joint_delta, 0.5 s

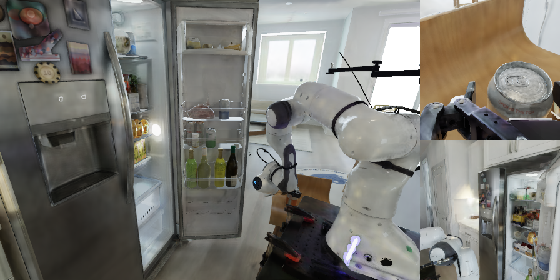R joints -32 75 -15 -93 -94 128 -12, 283 -553 684, -37 -84 -39, -91 41 -3, 88. Camera 73 629 1342, 55 -78 -30, -81 -58 2

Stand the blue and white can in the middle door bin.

R507492506488498492508499
